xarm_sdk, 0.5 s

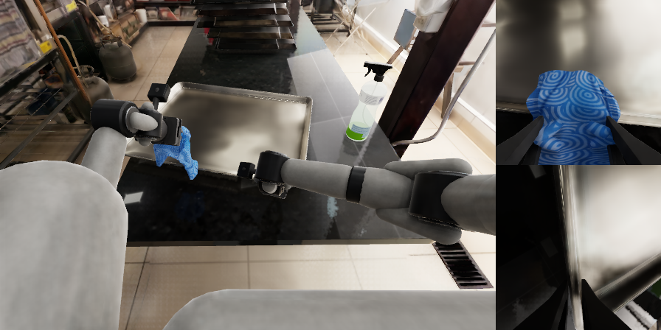R 548 -29 46, 50 -15 -85, 81 -25 53, 11. L 601 274 191, 71 -10 -69, -14 -99 0, 52. Base. Camera 65 60 608, 70 0 -71, 1 -100 0
right.set_servo_cartesian([548.1, -29.4, 45.5, 148.1, 0.0, 73.1])
right.set_gripper_position(105)
left.set_servo_cartesian([600.6, 273.5, 191.4, -179.8, -46.1, -8.2])
left.set_gripper_position(489)
base.move(0.0, 0.0, 0.0)

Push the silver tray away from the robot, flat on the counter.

right.set_servo_cartesian([548.2, -29.5, 45.6, 148.1, 0.0, 73.1])
right.set_gripper_position(0)
left.set_servo_cartesian([600.8, 273.7, 191.6, -179.8, -46.1, -8.2])
left.set_gripper_position(107)
base.move(21.1, -12.4, 0.0)
